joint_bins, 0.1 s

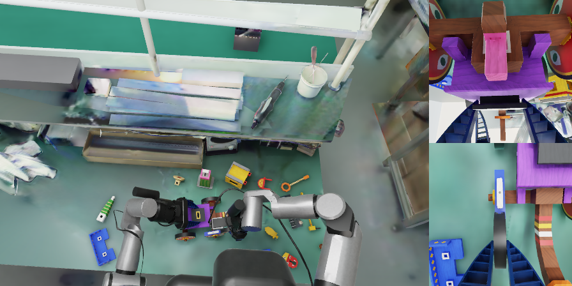R joints -91 -40 103 -103 -82 47 -105, 297 -28 110, -4 20 -98, 99 17 -1, 16. L joints -12 23 1 -94 68 86 -14, 344 116 113, 11 -70 -70, 99 16 0, 56. Camera 57 56 1356, 45 1 -89, 6 -100 2

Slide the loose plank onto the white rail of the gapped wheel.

128 128 128 128 128 128 128 0 128 128 128 128 128 128 128 119
